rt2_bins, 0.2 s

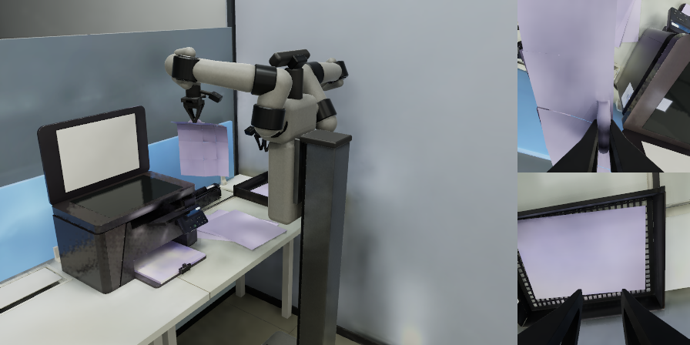R 420 -368 245, 2 9 -100, 98 -17 1, 31. L 469 8 443, -1 -1 -100, -41 91 -1, 8. Base. Camera -737 1185 836, 57 -75 -34, -79 -61 0

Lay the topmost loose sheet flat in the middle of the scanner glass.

0 128 128 128 128 128 128 165 132 140 125 132 130 124 255 128 128 128
